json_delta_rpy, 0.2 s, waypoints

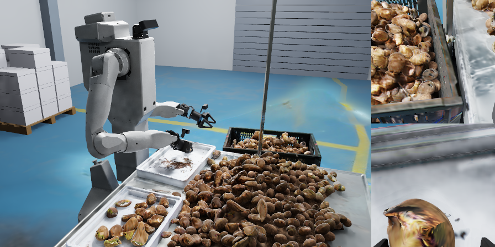R 346 66 49, 21 74 -64, 96 -27 0, 68. L 450 263 160, 93 2 -36, 1 -100 -3, 89. Camera 967 -1651 886, -32 88 -34, 94 34 0

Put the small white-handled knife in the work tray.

{"right": {"position": {"x": 0.3, "y": -2.2, "z": 1.8}}, "left": {"position": {"x": -1.8, "y": 2.4, "z": -0.7}}}
